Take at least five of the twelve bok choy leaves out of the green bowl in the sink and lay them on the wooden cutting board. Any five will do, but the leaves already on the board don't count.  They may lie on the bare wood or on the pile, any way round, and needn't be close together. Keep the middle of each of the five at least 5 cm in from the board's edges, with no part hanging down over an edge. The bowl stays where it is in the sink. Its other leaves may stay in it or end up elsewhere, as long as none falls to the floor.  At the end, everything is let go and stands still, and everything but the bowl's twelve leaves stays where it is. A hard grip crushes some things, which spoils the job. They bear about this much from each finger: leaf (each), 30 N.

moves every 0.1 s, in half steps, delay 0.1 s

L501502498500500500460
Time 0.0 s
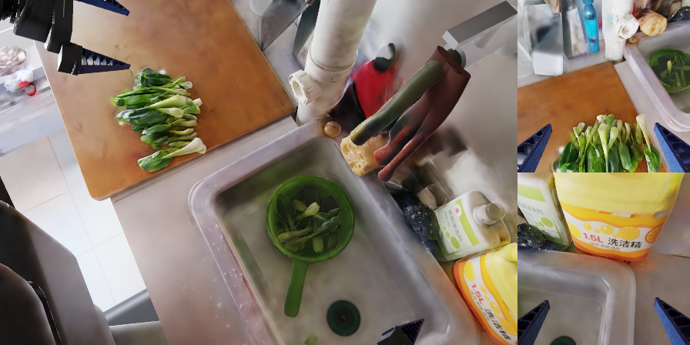C570 R573654234564559550562498422104e486649174 L453625350580559509512499401104e355584293

L501504498500500500460
L501506496500500500460
L501506498500500500460
L501504498500500500468e500516500
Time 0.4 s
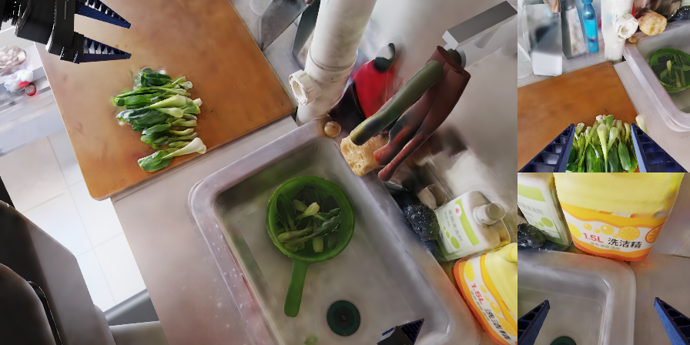C570 R573654234564559550562498422103e486649174 L453626349580559509512500401049e355584293

L500502500500500500484e500516500
hold
hold
hold
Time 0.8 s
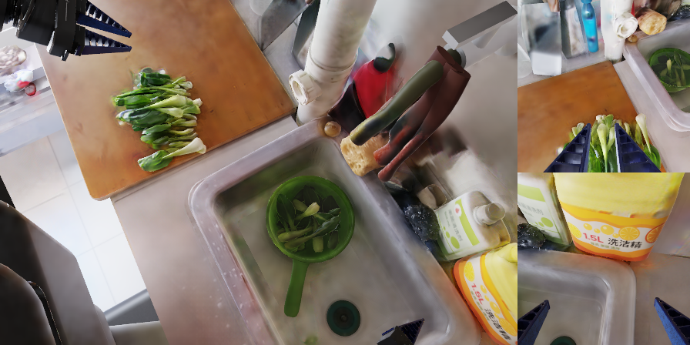C570 R573654234564559550562498422103e486649174 L453626349580559509512500401026e355586293

L501504498498500500500e500504500
L508514490494500500500e503514505
L515528480485500500500e505528511
L525540467480502501500e511542518
L534550456476504502500e516554523
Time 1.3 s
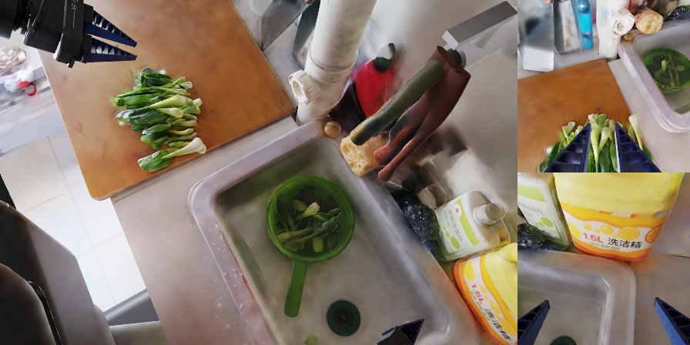C570 R573654234564559550562498422103e486649174 L455631346580560505512492401026e356590295

L544558445474506505500e522564529
L550562438470508506500e531570533
L558562427471510507500e541574537
L563562424472510511500e550574541
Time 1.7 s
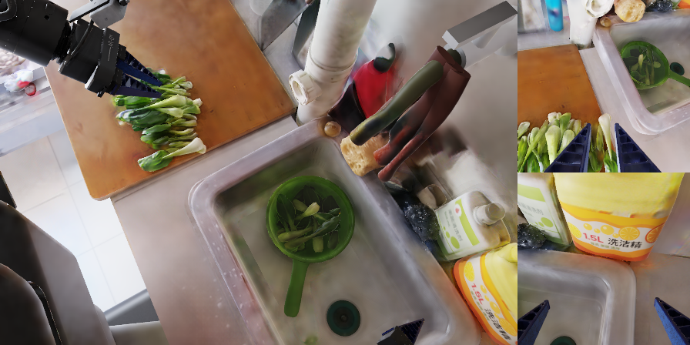C570 R573654234564559550562498422103e486649174 L464644335577563490510473404026e362603301

L568556419475512515500e561574544
L570552418478512518500e570570548
L570544420484512519500e578564548
L567538425490510519500e584556545
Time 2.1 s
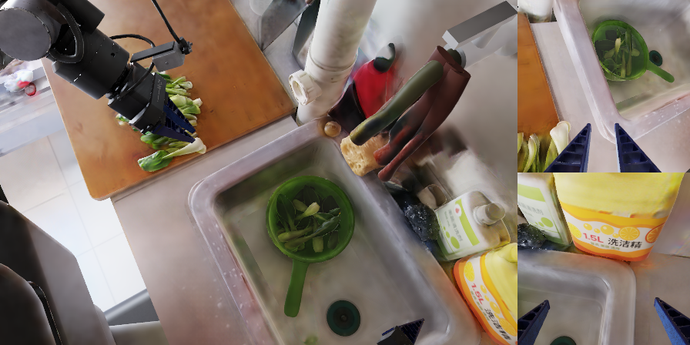C570 R573654234564559550562498422103e486649174 L477657319567570473509457410026e375618311

L565530430495508520500e590546543
L561524439501508520500e596538543
L557516450509506518500e597528539
L554508461512502515500e594518536
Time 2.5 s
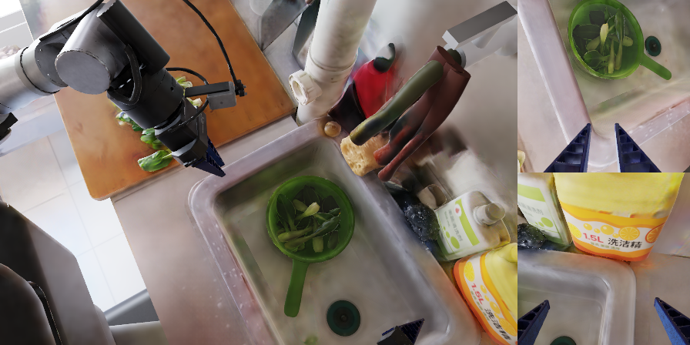C570 R573654234564559550562498422103e486649174 L489664306553579470513457411026e393627319

L550502471515500511500e589510531
L546496480517498508500e581502527
L542492485516496506500e576498522
L537490491517496504500e564494517
